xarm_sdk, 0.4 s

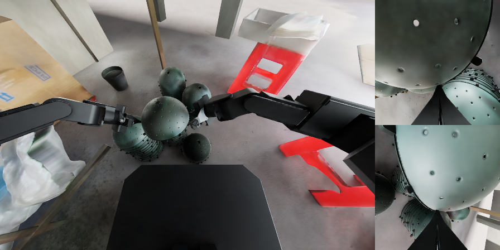R 491 6 402, 35 67 -65, 52 44 73, 0. L 464 235 374, 29 -59 -76, -83 24 -50, 0. Base. Camera 218 22 771, 50 0 -87, 0 -100 0
right.set_servo_cartesian([490.9, 6.0, 402.0, 131.9, -11.3, 142.6])
right.set_gripper_position(0)
left.set_servo_cartesian([464.3, 234.8, 374.3, -146.4, -24.8, -121.9])
left.set_gripper_position(0)
base.move(0.0, 0.0, 0.0)

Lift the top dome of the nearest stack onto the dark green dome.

right.set_servo_cartesian([490.3, -20.6, 404.3, 130.6, -9.3, 147.0])
left.set_servo_cartesian([459.9, 206.7, 375.2, -147.0, -21.2, -123.5])
base.move(0.0, 0.0, -0.2)
